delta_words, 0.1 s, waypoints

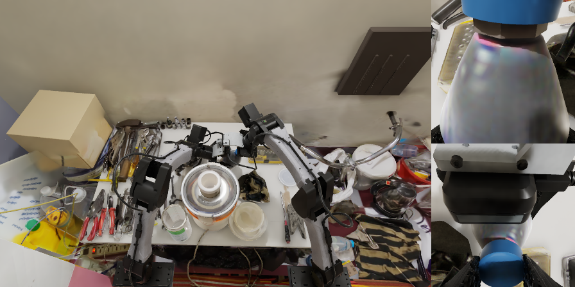R 82 820 523, -30 94 19, 4 -18 98, 33. L 49 905 540, 89 46 0, -7 14 -99, 69. Camera 1326, -1 82 57, 100 2 0

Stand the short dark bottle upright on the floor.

R left 2 down 14 tipnear 12 cw 33 tipleft 6 close 11 L right 2 up 4 near 2 cw 1 tipright 2 close 14
